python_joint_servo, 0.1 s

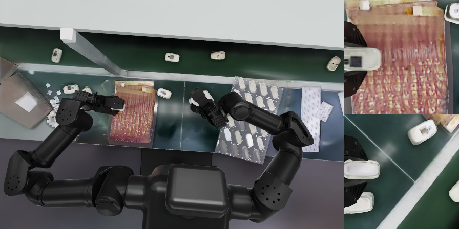R joints -48 -45 62 -123 -126 60 -72, 329 -63 54, 23 21 -95, 66 -75 -1, 40. L joints 57 78 44 -132 -2 29 -75, 282 358 63, -1 -13 -99, -100 9 0, 44. Camera 265 67 1007, -1 0 -100, 7 -100 0
right.servo_j([-0.839, -0.777, 1.090, -2.153, -2.205, 1.040, -1.255])
right.gripper.move(0.040)
left.servo_j([1.001, 1.369, 0.761, -2.311, -0.043, 0.500, -1.316])
left.gripper.move(0.044)

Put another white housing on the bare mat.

right.servo_j([-0.798, -0.908, 1.057, -2.267, -2.240, 0.972, -1.276])
left.servo_j([0.974, 1.601, 0.677, -2.403, 0.089, 0.605, -1.178])
left.gripper.move(0.032)
